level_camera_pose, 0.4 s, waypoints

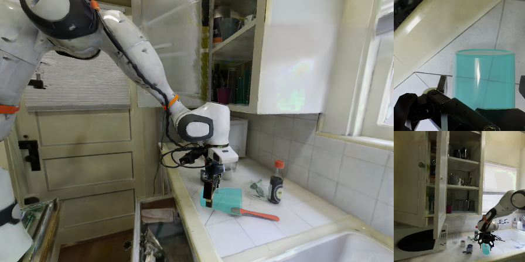R 62 355 518, -2 100 -1, 36 2 93, 89. Camera 386, 0 19 98, 100 -1 0
R515589379498600499536502593089

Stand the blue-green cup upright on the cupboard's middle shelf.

R516589379500600500534500594089
